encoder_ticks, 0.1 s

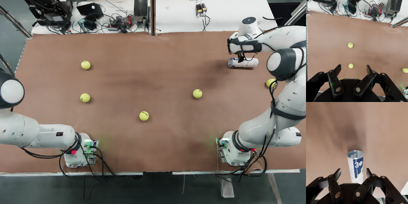R joints -7 29 0 -105 -26 133 -73, 634 -663 105, -3 -33 -94, 100 -7 -1, 85. L joints 0 0 -2 -87 -2 90 -9, 564 507 499, 3 -4 -100, 13 -99 5, 85. Camera -97 16 1065, 35 0 -94, -1 -100 -1
1966,2383,2046,850,1749,3560,1215,85,2050,2047,2022,1059,2022,3073,1941,85

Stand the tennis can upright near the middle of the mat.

1962,2386,2044,850,1736,3573,1204,85,2050,2047,2022,1059,2022,3073,1941,85
